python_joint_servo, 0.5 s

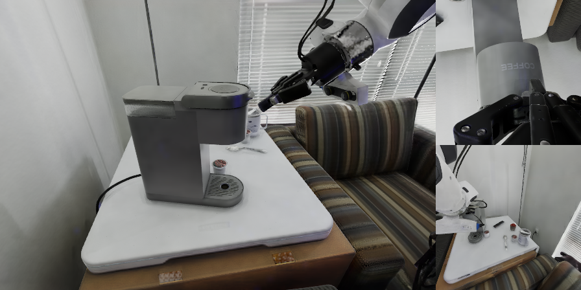R joints 18 11 -22 -134 93 130 -126, 583 102 272, 44 69 -57, -78 61 14, 0. Camera 323 472 432, 64 -57 -51, -67 -74 -1
arm.servo_j([0.322, 0.198, -0.386, -2.332, 1.622, 2.267, -2.204])
arm.gripper.move(0.000)

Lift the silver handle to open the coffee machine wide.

arm.servo_j([0.319, 0.239, -0.367, -2.293, 1.648, 2.245, -2.204])
